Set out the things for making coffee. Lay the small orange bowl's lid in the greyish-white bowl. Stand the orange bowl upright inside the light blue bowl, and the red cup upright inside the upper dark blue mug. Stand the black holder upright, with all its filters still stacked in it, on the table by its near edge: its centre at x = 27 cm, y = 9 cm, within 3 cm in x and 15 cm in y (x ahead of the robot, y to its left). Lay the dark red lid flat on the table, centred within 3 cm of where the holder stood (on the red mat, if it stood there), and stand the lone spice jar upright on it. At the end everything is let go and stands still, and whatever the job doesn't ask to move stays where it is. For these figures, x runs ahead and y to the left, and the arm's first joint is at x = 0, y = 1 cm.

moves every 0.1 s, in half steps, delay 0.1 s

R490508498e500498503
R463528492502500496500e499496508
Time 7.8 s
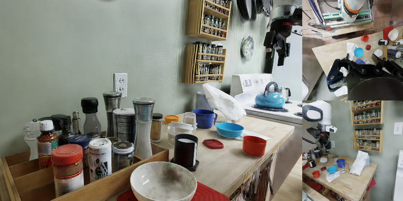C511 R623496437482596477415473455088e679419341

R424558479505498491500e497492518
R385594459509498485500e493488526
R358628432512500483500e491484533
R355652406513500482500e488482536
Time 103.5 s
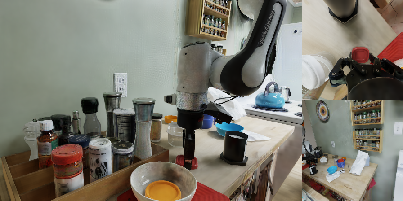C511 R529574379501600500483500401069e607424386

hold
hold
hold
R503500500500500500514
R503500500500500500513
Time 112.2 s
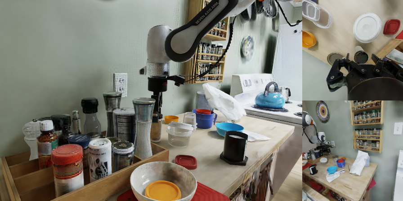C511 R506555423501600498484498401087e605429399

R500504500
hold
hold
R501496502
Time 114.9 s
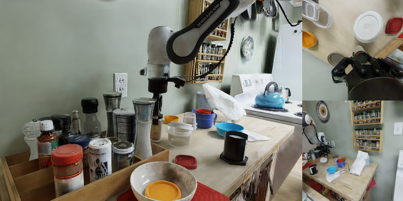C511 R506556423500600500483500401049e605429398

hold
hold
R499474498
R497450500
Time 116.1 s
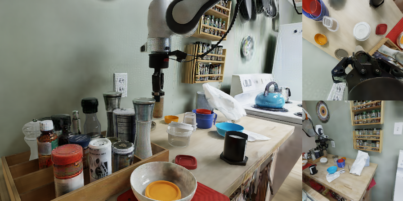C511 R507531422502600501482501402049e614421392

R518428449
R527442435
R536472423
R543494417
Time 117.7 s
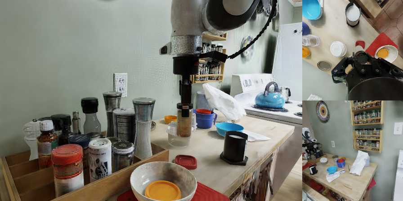C511 R526537385505600499485500401049e627412376

R501522469500506510490
R496512475500506510490
R492512481500504510490
R490510485500504510490
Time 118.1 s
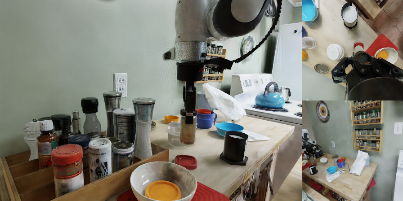C511 R529541382505600499485500401049e627412376

R489512486500504510490
R488514484502504509490
R486516483502504509490
R485518484502502509490
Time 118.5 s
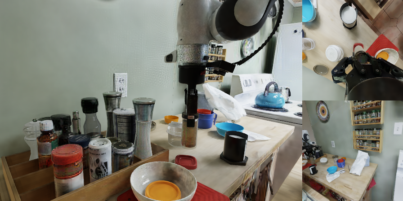C511 R530543381504600499484500401049e627412376

R483514488502502509490
R481512492502502509490
R479508493502502509490
R478506495502502509490
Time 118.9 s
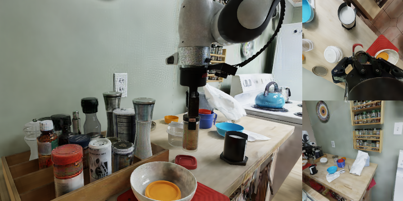C511 R530544379504600499484500401049e627413376

R479504496502502509490
R479504496502502509490
R483504495
R490504498
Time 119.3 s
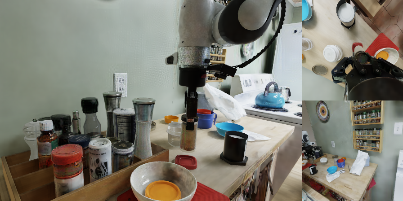C511 R529544379501600499483500401049e627413376

R496502501
hold
R501498504
hold
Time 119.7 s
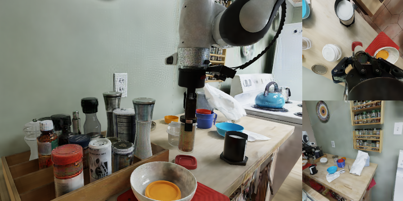C511 R528545379500600500483500401049e626413376

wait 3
R502510499
R504520499
R504524499
R502528499
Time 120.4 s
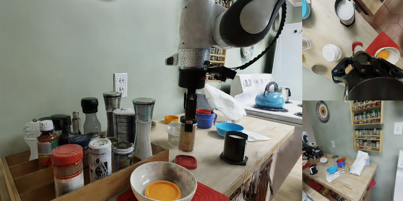C511 R528546379500600500483500401049e626413376

R499526498
R499524498
R499522498
R499522498
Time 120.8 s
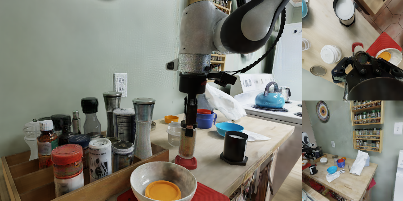C511 R528549379500600500483500401049e624414377

R497522500
R497516500
R497510500
R497506500
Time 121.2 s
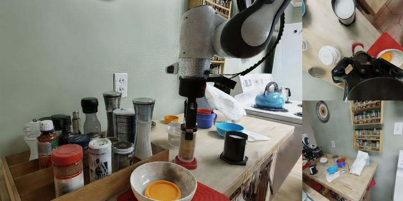C511 R528552379500600500483500401049e622414378

R497504500
hold
hold
hold
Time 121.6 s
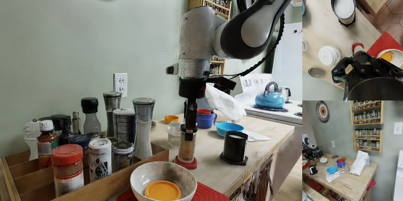C511 R528552379500600500483500401049e622414378

hold
hold
hold
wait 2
R497498500499500498522
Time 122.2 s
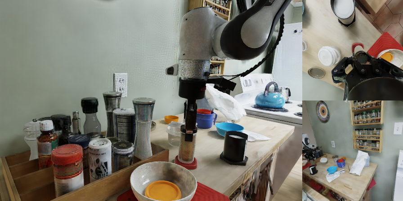C511 R528552379500600500483500401049e622415379

R497498500499500498522
R499498498499500498522
R502500499499500498515
R504502499500500497506
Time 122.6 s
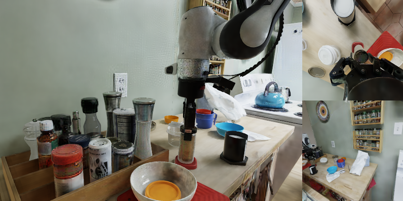C511 R527552379499600500483500401067e622415379

R507504499
R507502499
R506502501
R504500499
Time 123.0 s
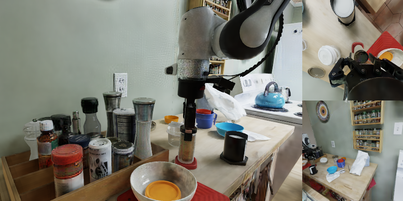C511 R528552379500600500483500401070e622415379

hold
hold
hold
R500474500
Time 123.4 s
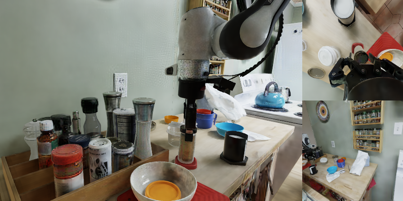C511 R528552379501600500483500401070e622415379

R498448501
R500426510
R504408517
R507420541497504502518
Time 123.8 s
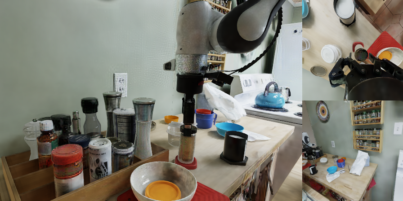C511 R527547380501600501482501402070e623414378

R510440564497508502518
R512466585497510502515
R511486594496512501506
R508498593494512502500
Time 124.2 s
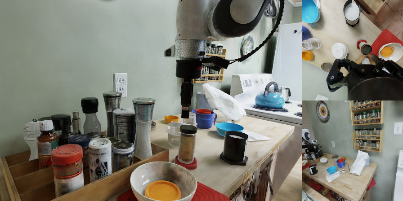C511 R527539389501600502476502403088e628412376

R506502590493512501500
R502506588493512501500
R498512587493512501500
R495516586494512502500
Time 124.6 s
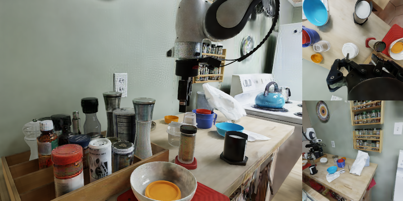C511 R529539404501600502467502405088e628412379

R494518589494512502500
R493518590496512501500
R493518593497512502500
R492518596497512502500
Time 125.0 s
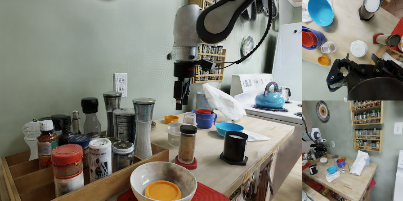C511 R529540417501600501458501409088e626414384

R492518596498510501500
R493518597498510501500
R493518597498510501500
R495518596498512501500
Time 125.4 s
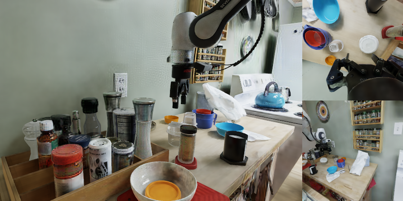C511 R529542431501600501451501413088e623416389

R495518596498512501500
R495518596497512500500
R495518596497512500500
R493520597497512500500
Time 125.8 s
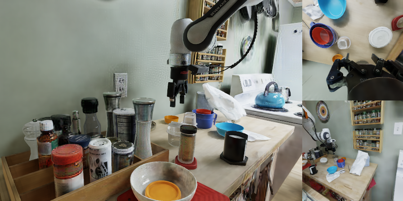C511 R529544445501600500443501418088e619419395

R493520597498514501500
R493522597498514501500
R493524597498514501500
R492526596498514501500
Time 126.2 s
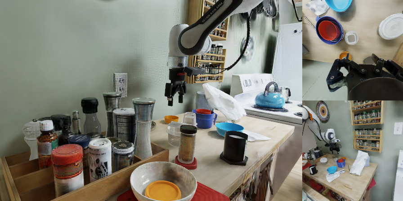C511 R529546459501600500437501422088e616423402

R493528590498514501500
R493524567497510500500
R492526557497510500500
R492526547498508501500
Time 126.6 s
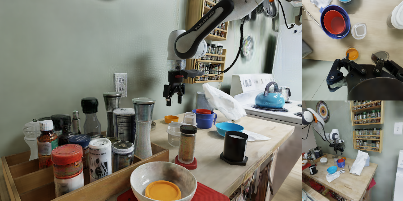C511 R529550471501600500432501427088e613428407

R492524545498508501500
R497522541498508501500
R497516531498506501500
R499516524
